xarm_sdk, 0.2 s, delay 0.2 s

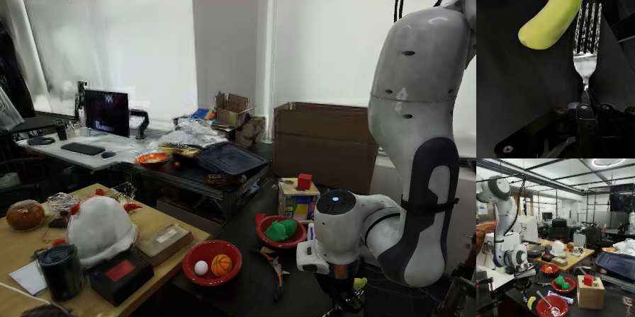R 399 125 16, -5 -24 -97, -98 21 0, 5. Camera 247 611 586, 69 -63 -35, -67 -74 0
arm.set_servo_cartesian([398.8, 125.0, 15.8, -179.8, -13.9, -102.0])
arm.set_gripper_position(46)

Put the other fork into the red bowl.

arm.set_servo_cartesian([397.2, 126.0, 18.1, -180.1, -13.8, -102.0])
arm.set_gripper_position(0)
